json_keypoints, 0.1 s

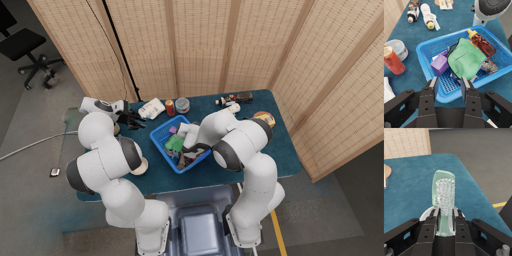R 361 -197 123, -18 -82 -55, -98 22 0, 18. L 498 272 267, 6 -72 -69, -100 -10 2, 35. Camera -166 21 1248, 53 -2 -85, -8 -100 -2
{"right": {"points": [383.1, -99.4, 188.4, 379.8, -201.5, 122.6, 342.7, -193.2, 122.6]}, "left": {"points": [491.0, 358.3, 349.7, 470.6, 268.9, 267.4, 525.6, 274.3, 266.6]}}

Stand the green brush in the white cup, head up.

{"right": {"points": [382.0, -99.5, 190.7, 370.3, -199.6, 124.6, 350.5, -195.2, 124.6]}, "left": {"points": [494.6, 353.1, 356.7, 471.4, 261.2, 278.2, 526.6, 264.6, 277.3]}}
